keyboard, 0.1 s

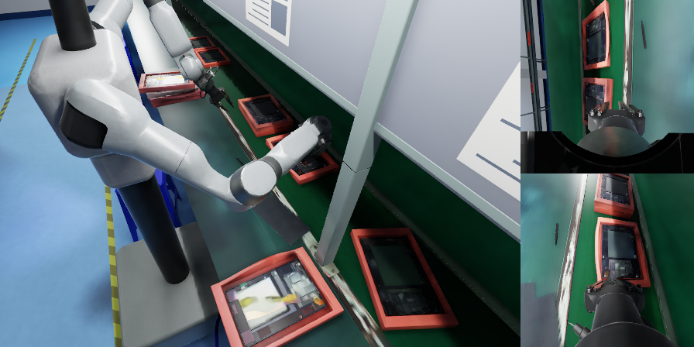R 189 776 871, 1 89 45, 89 -21 39, 0. L -147 701 1205, 53 82 24, -74 58 -33, 30. Camera 852, 0 69 72, 100 0 0

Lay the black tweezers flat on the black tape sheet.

R> a8 w1 z13
